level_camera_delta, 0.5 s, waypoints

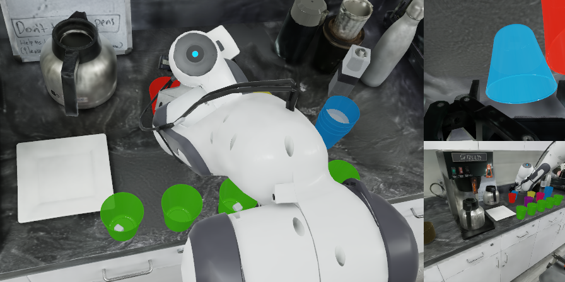R 76 773 686, 7 80 60, -99 -1 12, 88. Camera 854, 13 83 54, 99 -15 0

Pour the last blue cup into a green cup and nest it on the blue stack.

R498505509501499499500
